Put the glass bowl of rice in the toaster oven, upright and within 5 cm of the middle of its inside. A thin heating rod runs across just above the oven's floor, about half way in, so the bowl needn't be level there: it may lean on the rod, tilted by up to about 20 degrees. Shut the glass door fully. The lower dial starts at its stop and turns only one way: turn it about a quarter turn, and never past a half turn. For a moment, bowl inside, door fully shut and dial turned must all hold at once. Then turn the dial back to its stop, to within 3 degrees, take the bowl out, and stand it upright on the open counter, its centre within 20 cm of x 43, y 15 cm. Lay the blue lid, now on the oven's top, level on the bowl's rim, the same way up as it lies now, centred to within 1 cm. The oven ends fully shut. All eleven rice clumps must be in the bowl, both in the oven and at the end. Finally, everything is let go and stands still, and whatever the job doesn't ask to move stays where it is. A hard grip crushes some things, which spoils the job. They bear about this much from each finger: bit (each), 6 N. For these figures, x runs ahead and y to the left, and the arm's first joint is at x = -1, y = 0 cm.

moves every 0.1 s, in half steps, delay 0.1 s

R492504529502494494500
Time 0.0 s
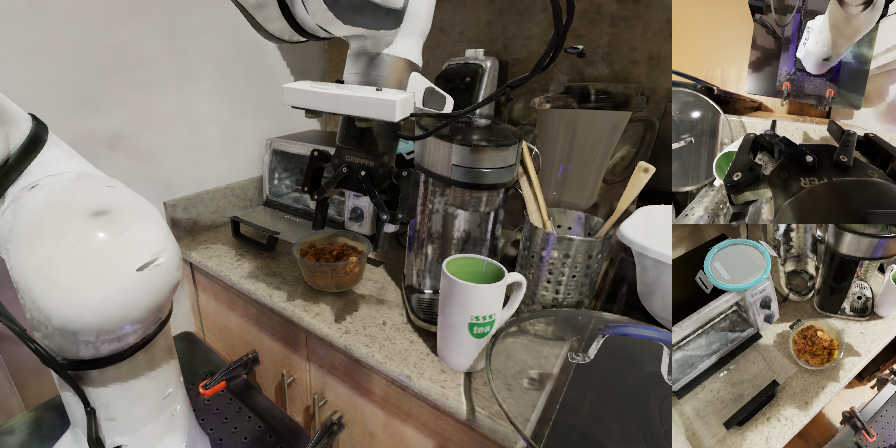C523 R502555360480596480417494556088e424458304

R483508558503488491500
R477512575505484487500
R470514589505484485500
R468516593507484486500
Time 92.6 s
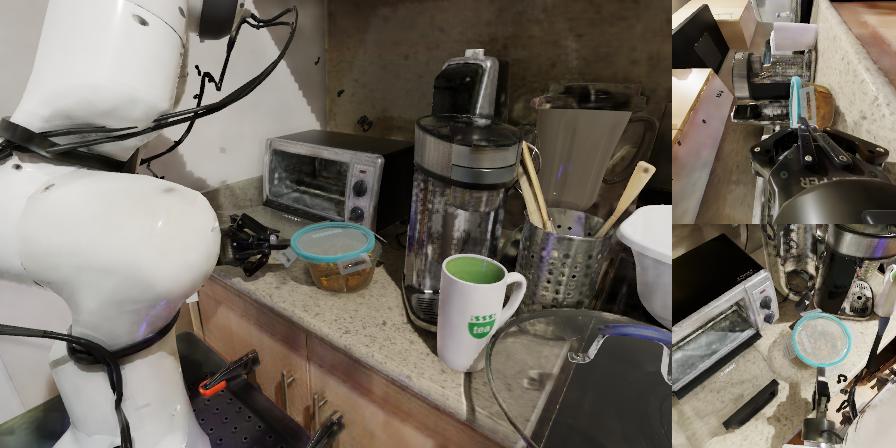C523 R479581416600498502502600501000e446474384

R528496506499492504500
R521494506497492503500
R517494506497492501500
R512494507497492501500
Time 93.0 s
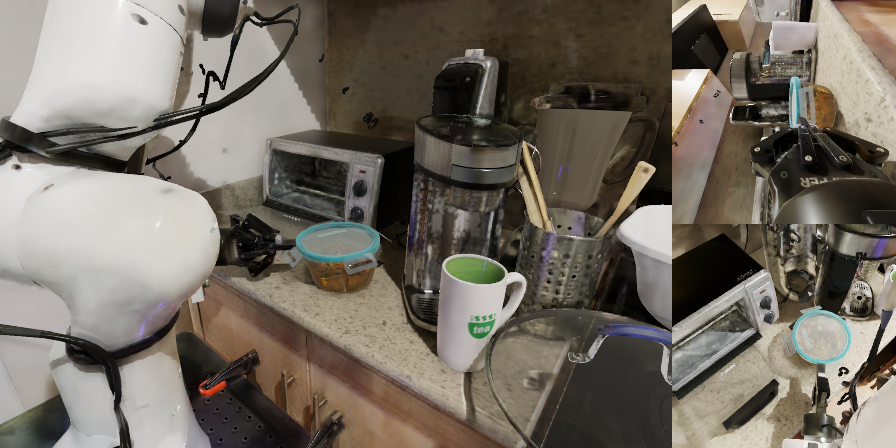C523 R480581416600499501501600502000e447473383

R512494507497492501500
R512494507497492501500
R511494506497492501500
R505492504497494501500
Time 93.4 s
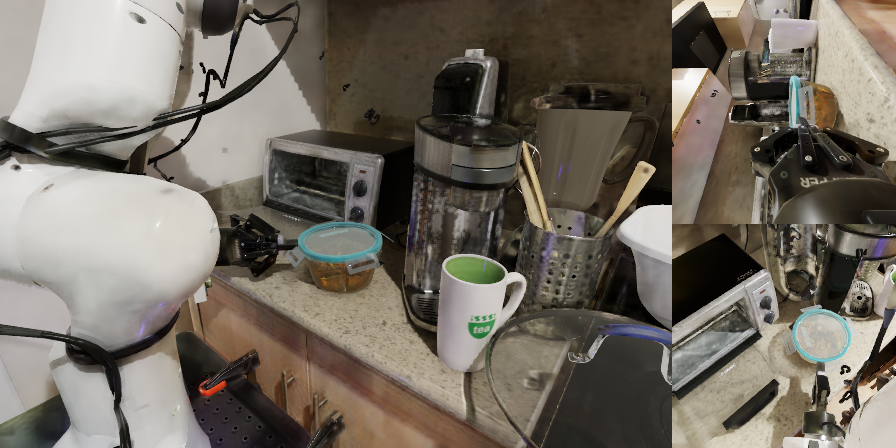C523 R482581417600499503501600502000e447472382

R499494502
R497496503
R495498502
R497502501
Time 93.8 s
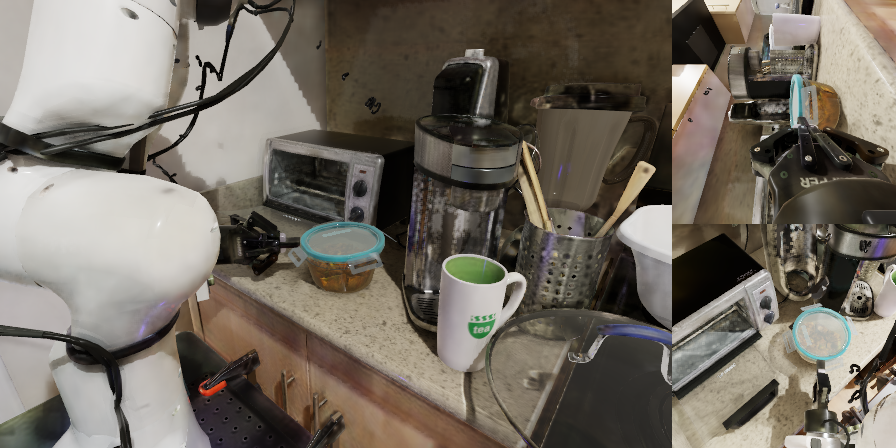C523 R482580417600500505500600501000e446471380

R498504499
R500504500
R500504500
R500504500
R500504500
R500504500
R500504500
R500504500
R473498503499498502500
R449492505499494504500
R430490521493480512500
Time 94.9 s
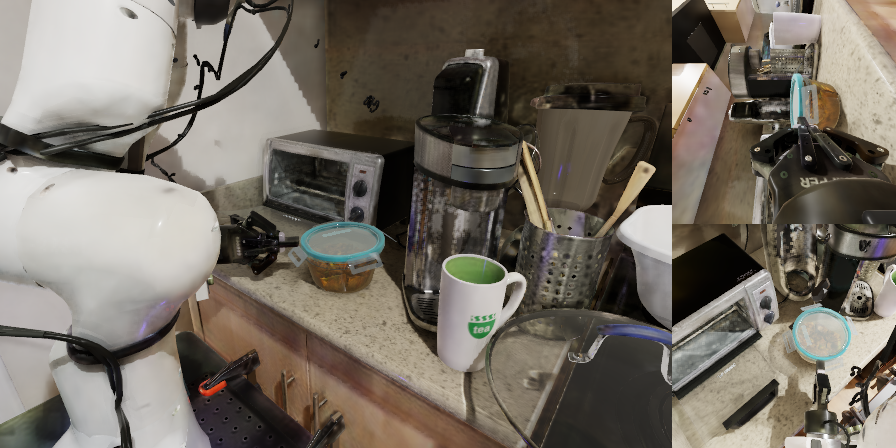C523 R481580418600500507500600500000e445470379

R420490533491470518500
R423482542488462521500
R430474545489454524500
R437470545490452522500
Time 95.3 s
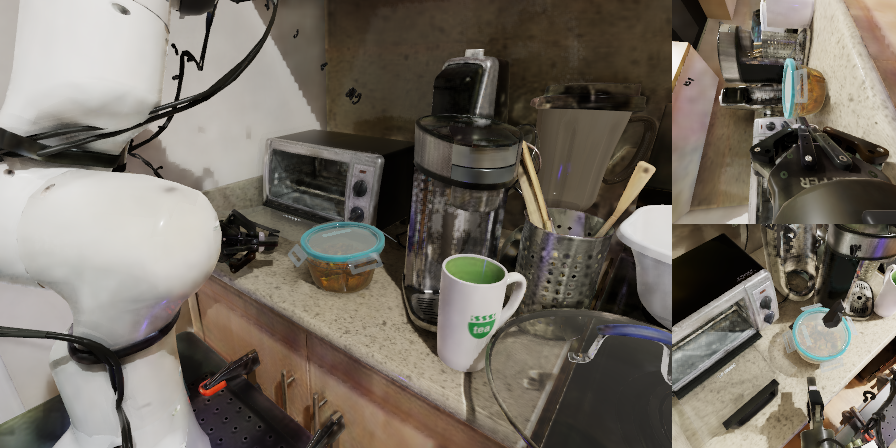C523 R468582424597513522488599494000e441466373

R444466543490450522500
R447466540489450519500
R450468539489450519500
R450468539489452519500
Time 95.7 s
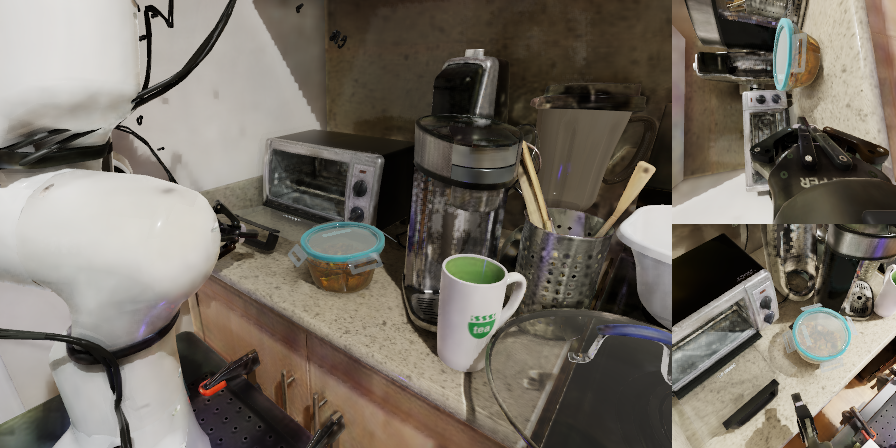C523 R456582433585529544476596483000e437458357

R450470539491452518500
R454480545492456516500
R461492548493460514500
R479500535494472511500
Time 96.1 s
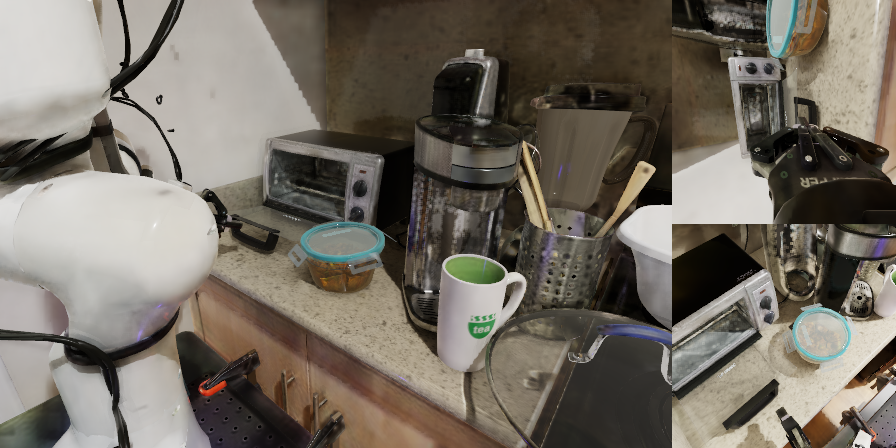C523 R447580440570540559471592473000e434454344

R493516531495484507500
R498524529496490505500
R497530533497494503500
R494534534498496506500
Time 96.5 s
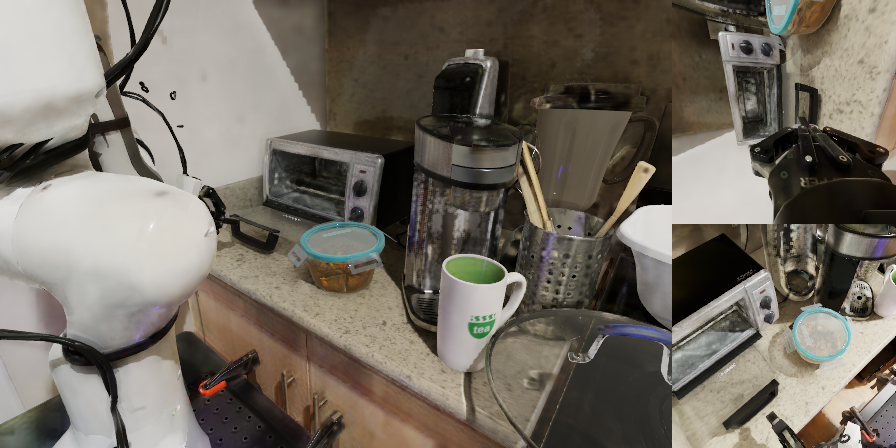C523 R445581445562543566472590467000e434454343

R494532534498498506500
R497528531500500506500
R499524527
R501520526502502505500
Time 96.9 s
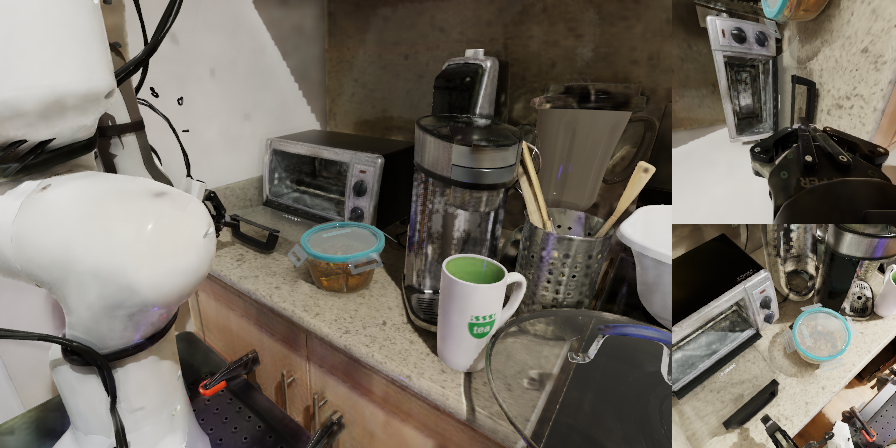C523 R443584448559545566471589465000e437455349

R499518525
R499518525502500505500
R501514520
R505512515
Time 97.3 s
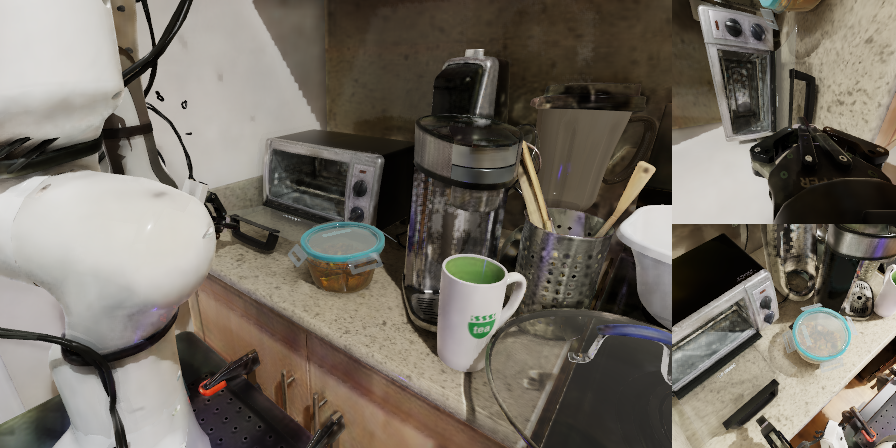C523 R442586451558546567471589463000e438456352

R505508510503504503500
R505506510505504504500
R503504510506504502500
R504502508506504502500
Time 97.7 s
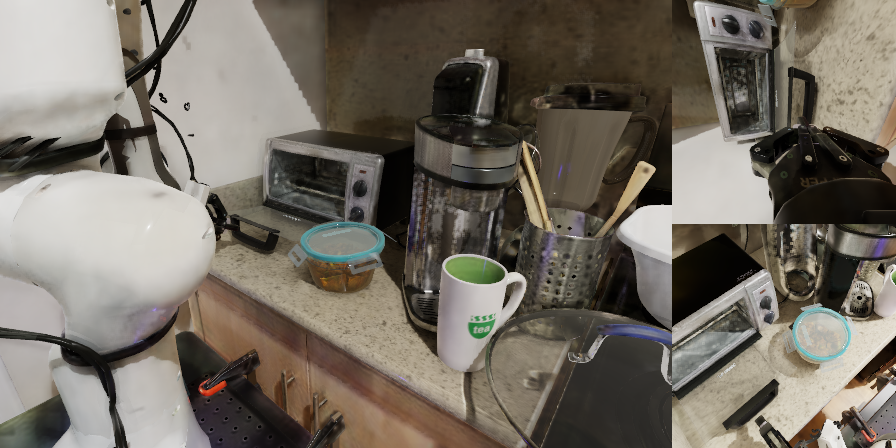C523 R443587451558547567471588463000e439456353

R504504506
R501504504
hold
hold
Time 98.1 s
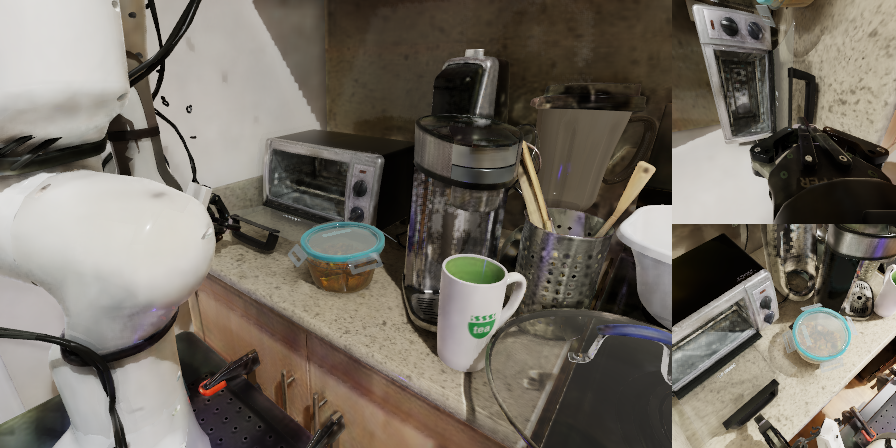C523 R444588452559546567469589466000e440457355

R496498499
R498496499
R501496498
R501496498
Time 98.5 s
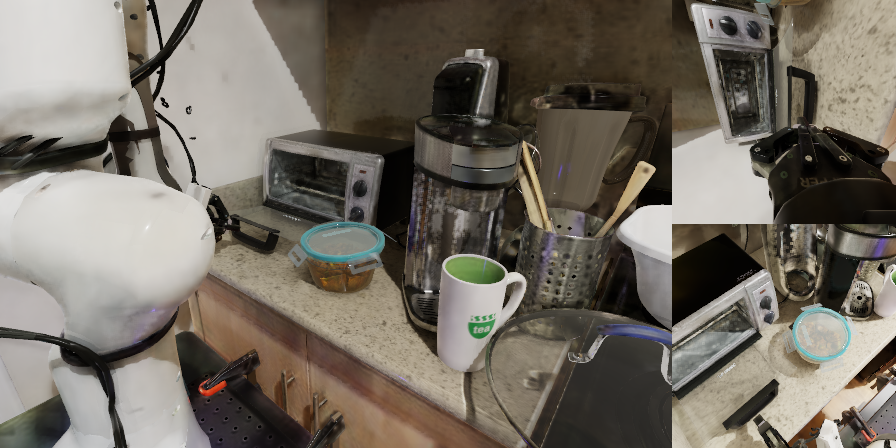C523 R443588452559546567469589466000e440457356

R501496498
hold
R501496498
R518510515
R535524532
R541534540
R542544543
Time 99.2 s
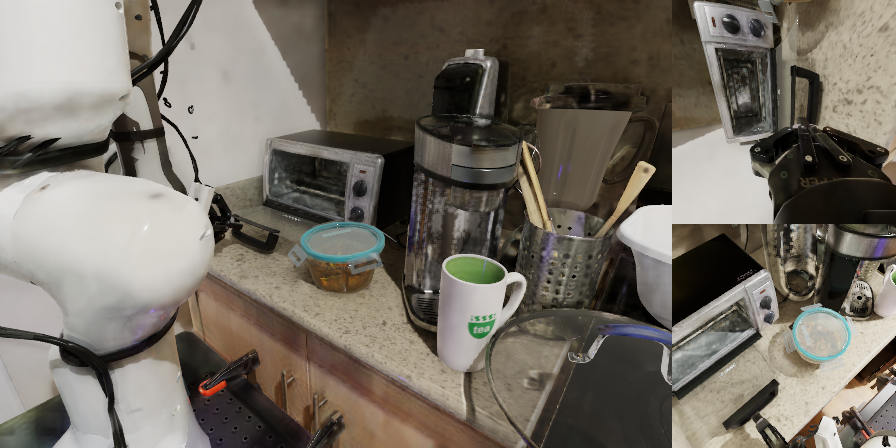C523 R445587454558544568471590467000e441457357

R529542532
R500500500500500500500
R500500500
R500494500
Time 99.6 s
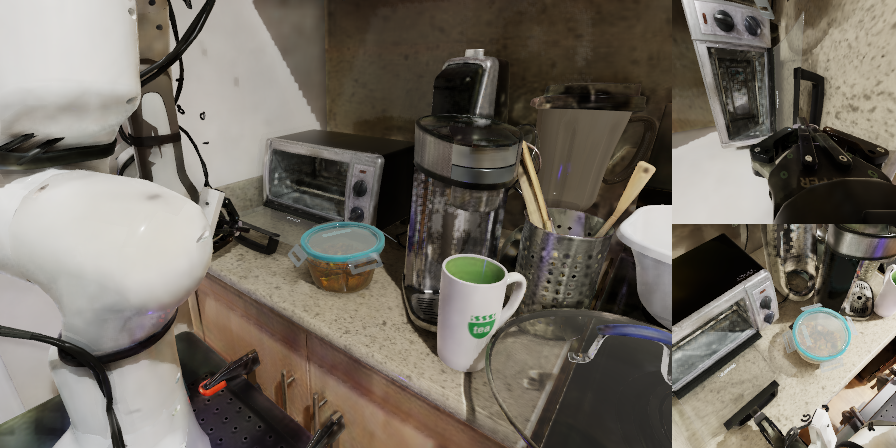C523 R448590456558545568471589466000e444459361

R500496500
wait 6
R495502496
R494506493498500499500
R490510492
R487516489
R485520488
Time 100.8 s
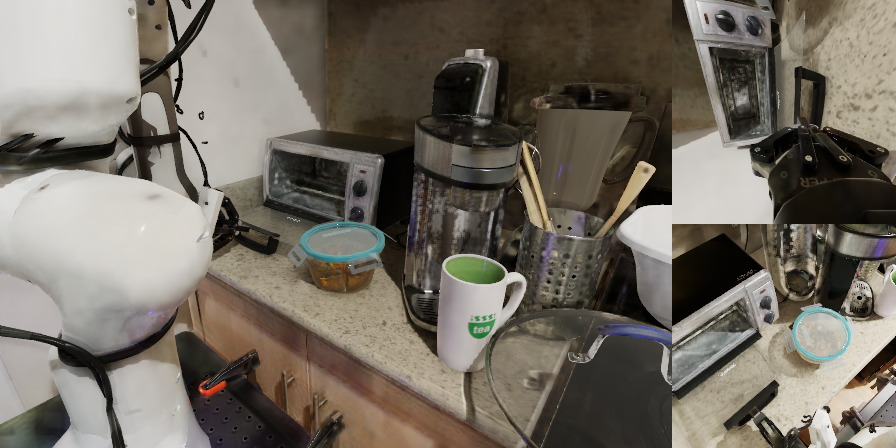C523 R447590456558544568471590466000e444459361

R484524486
R488522485
R492520486
R496516488
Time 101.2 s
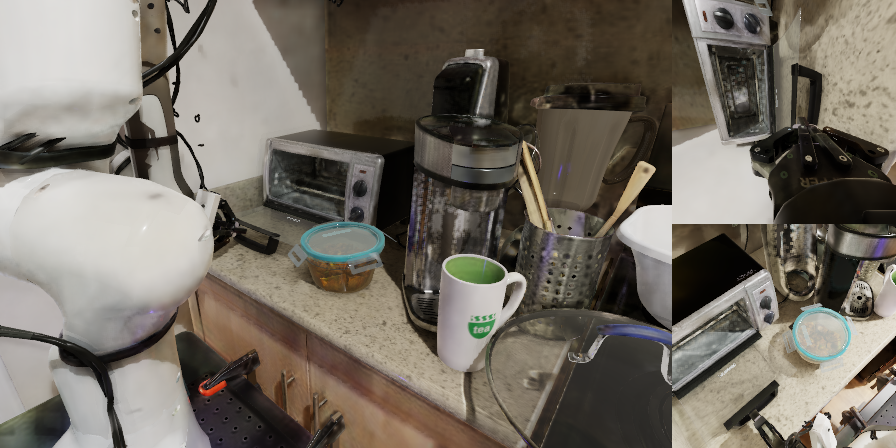C523 R446591456558544568471590466000e444459362

R497514490
R497512490
R497512490
R497512490
R499508491
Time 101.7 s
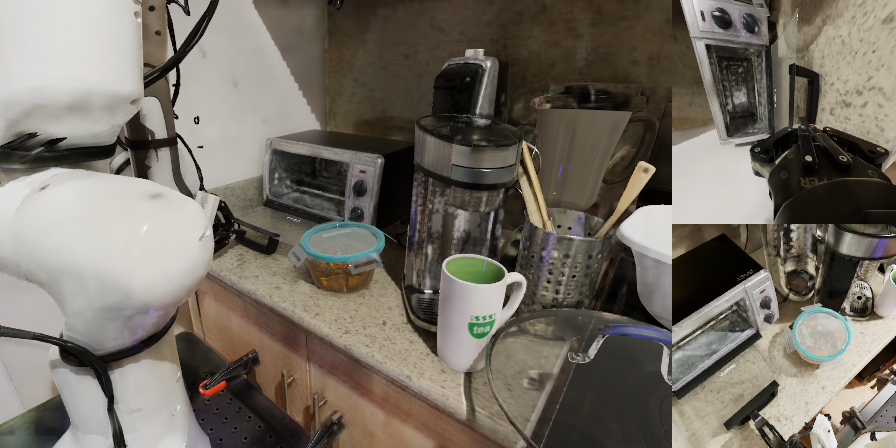C523 R445592455558545568471590466000e444459363

R502504494
R503502499
R503500499
hold
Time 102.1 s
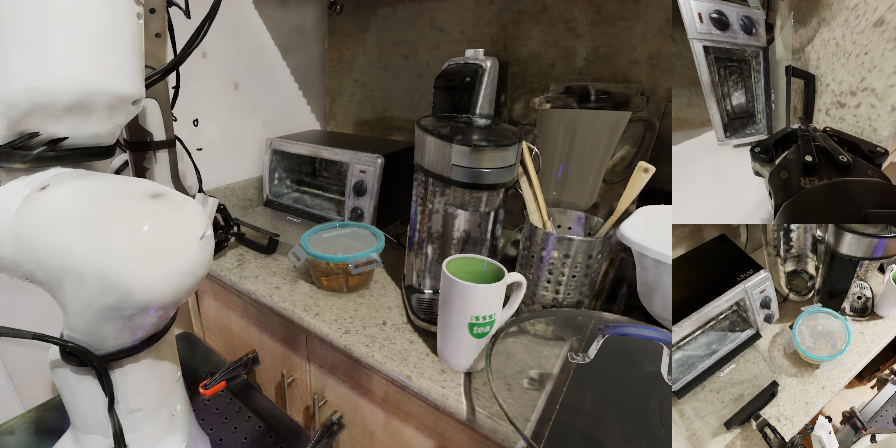C523 R445593454559545567471589466000e444460364

hold
R515506516
R529512532
R531516537
R525518541
R515516533
R507512526
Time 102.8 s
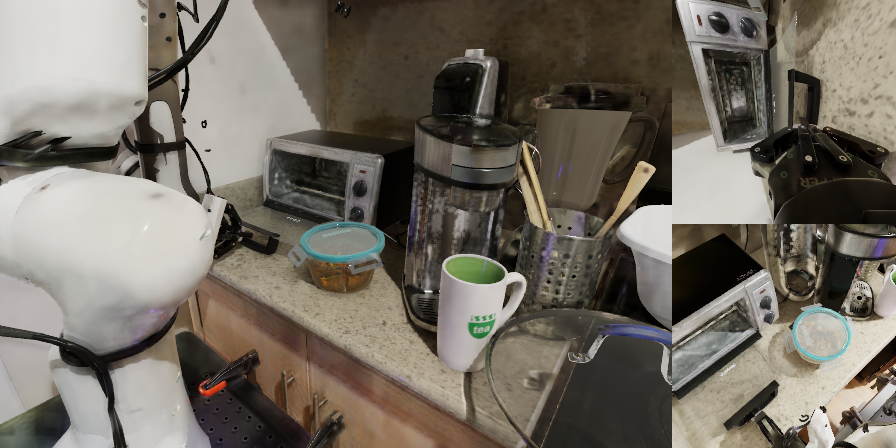C523 R450594457560545567471589466000e445461365

R503496522499496504500
R503478520496496505500
R505450521490496511500
R508424520482496515500
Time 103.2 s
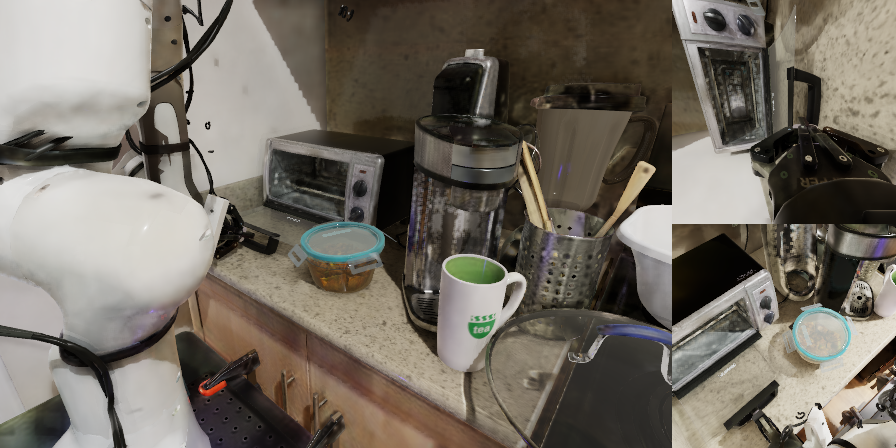C523 R449595458559547566468588465000e445460364

R513398524477496517500
R519376528477496517500
R527370536479494518500
R532372540478492520500
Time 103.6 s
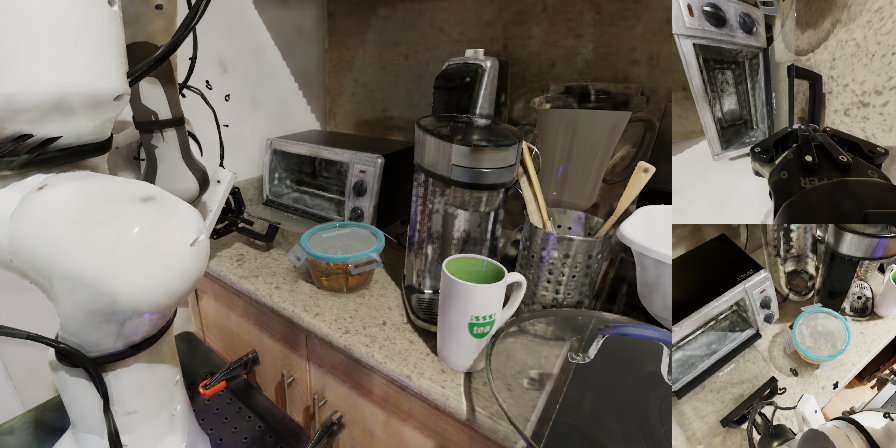C523 R450584460553562557458578454000e443456352

R539382546478492520500
R543390550478492520500
R547402558478490520500
R549410563478490520500
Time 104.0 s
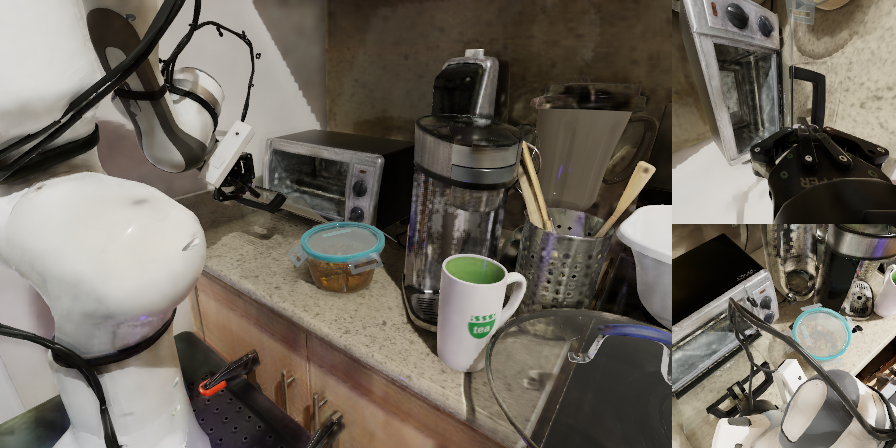C523 R455569465545576547448565445000e440453342

R553420570478490520500
R555426576478490520500
R556438580476490519500
R556448585473490520500
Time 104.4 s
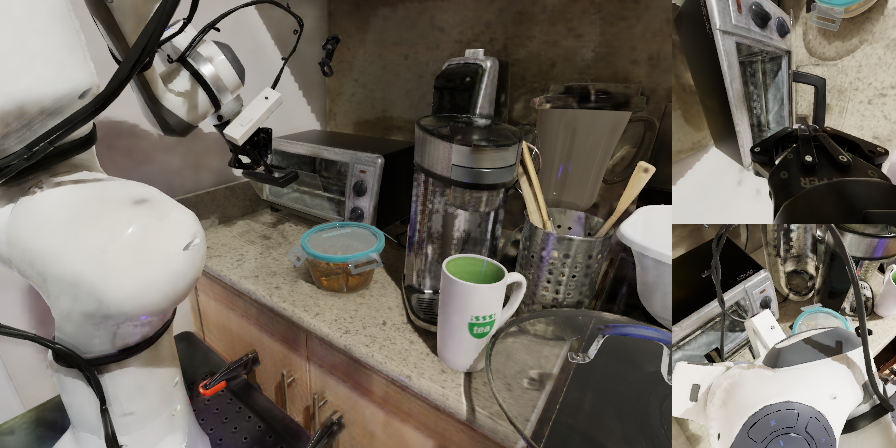C523 R463558472535585538441552438000e442453343

R552462585476490519500
R551472587478490520500
R547482581481492517500
R545486574484492513500
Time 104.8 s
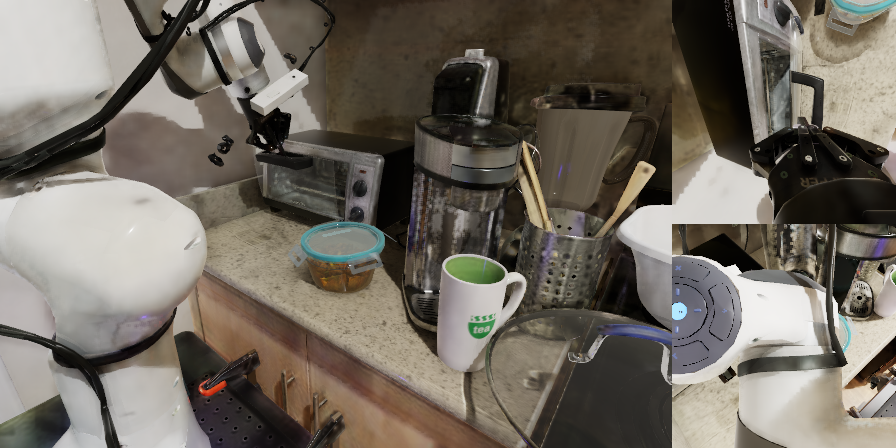C523 R470553481526593528438538432000e447455350

R543488569488494510500
R542488564488494509500
R530462545493494506500
R518436528496494505500
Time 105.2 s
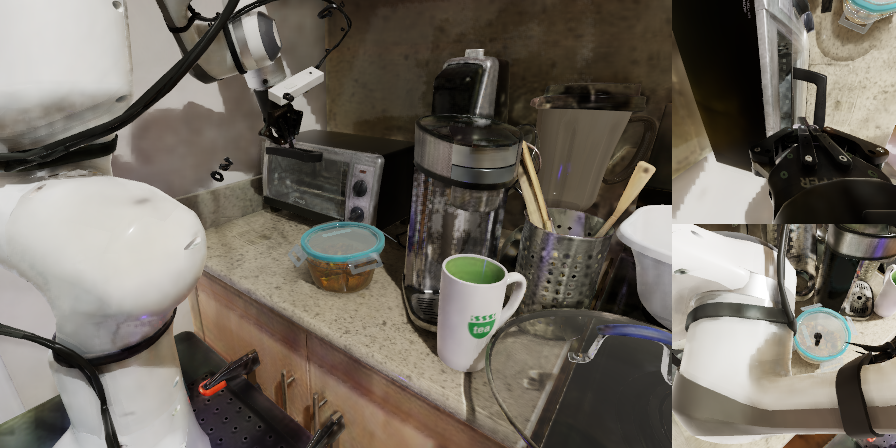C523 R474552487521595522437530429000e451457357

R503416497499494502514
R494402470500496500511
R487400438501496498527
R482402415499496497519
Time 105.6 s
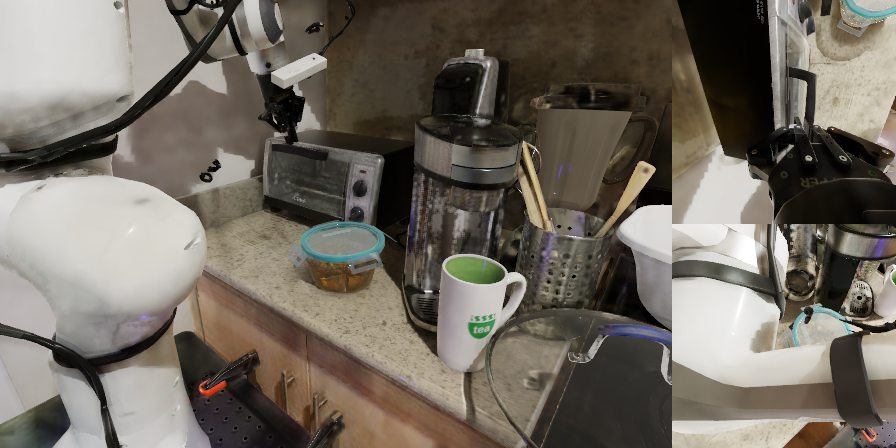C523 R472542486518596521436528429013e450457354

R493428427501494496517
R502456448501496496509
R511480470501496496500
R516494485
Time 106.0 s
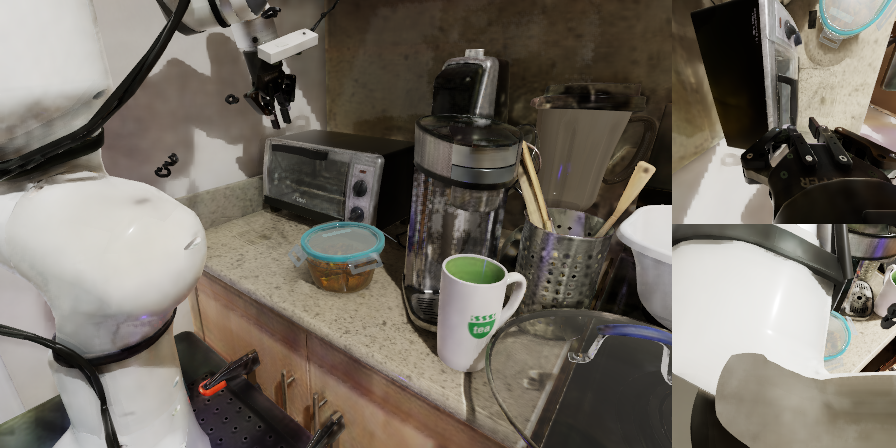C523 R469534478519596521436528429031e445454347

R517496494
R518492496
R517490500
R511490500
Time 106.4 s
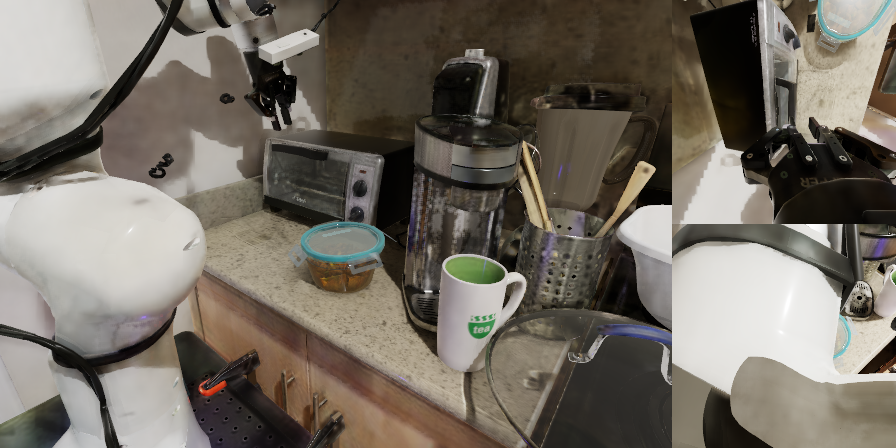C523 R471534477519596521437528428031e444454345

R504492501
R499496504
R497498503
hold
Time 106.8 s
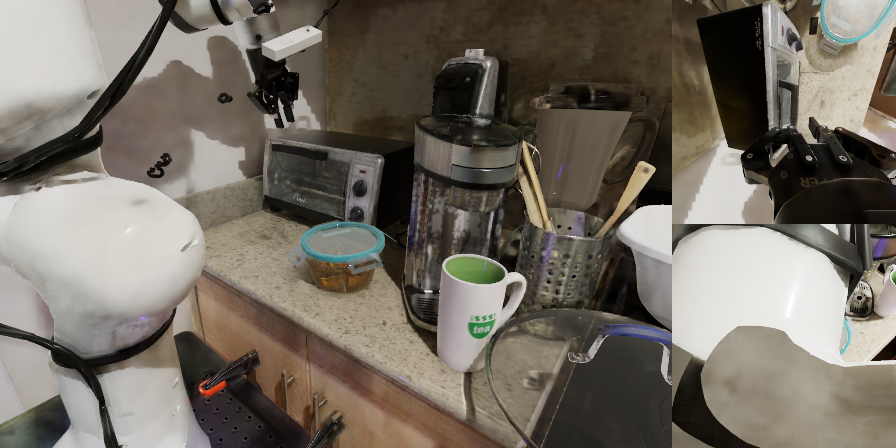C523 R471533477519596522438529427031e444454345

hold
hold
hold
hold
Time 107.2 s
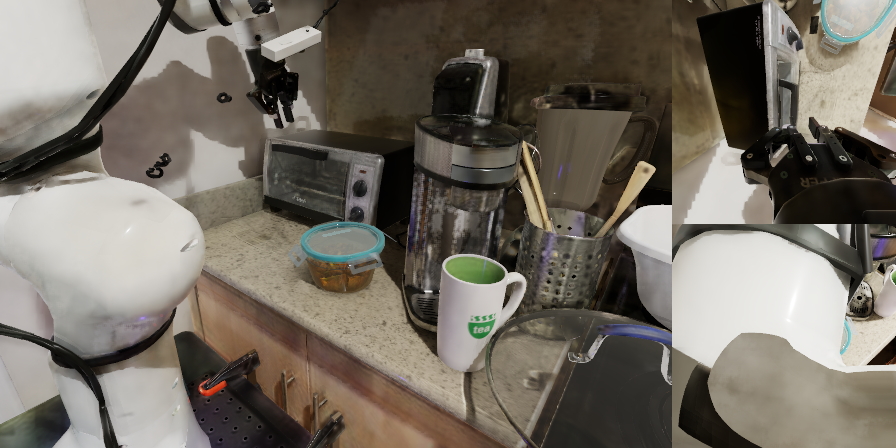C523 R471533477519596522438529427031e444454345

hold
hold
hold
hold
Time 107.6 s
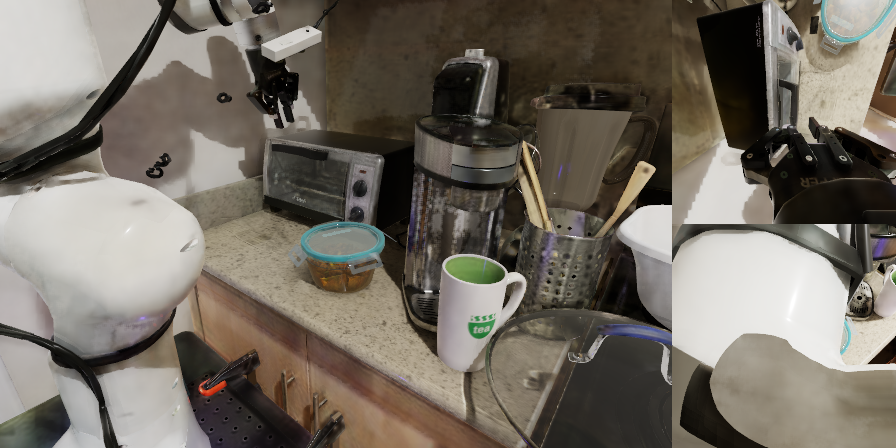C523 R471533477519596522438529427031e444454345

hold
hold
hold
hold
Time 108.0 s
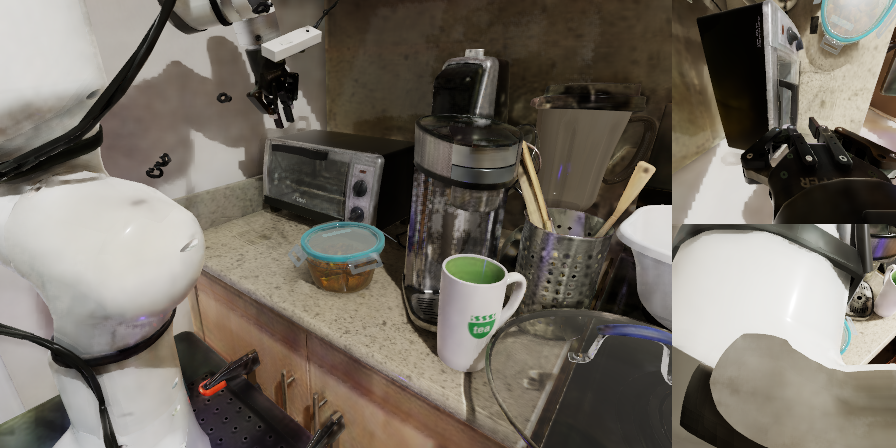C523 R471533477519596522438529427031e444454345

hold
hold
hold
hold
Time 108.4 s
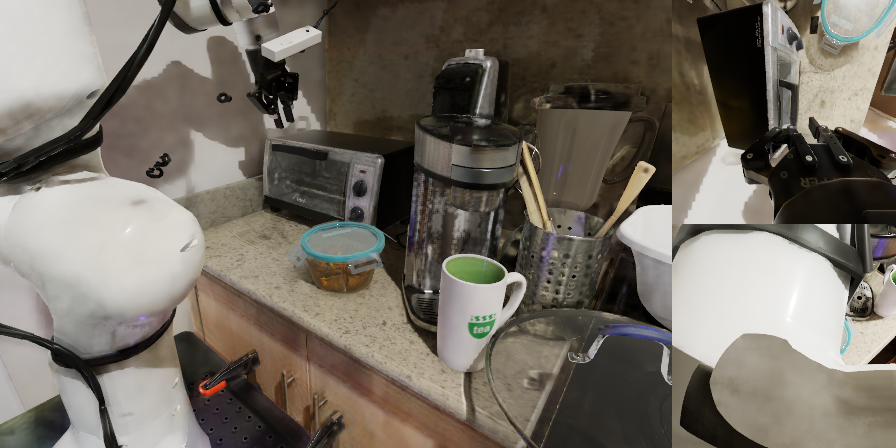C523 R471533477519596522438529427031e444454345

done
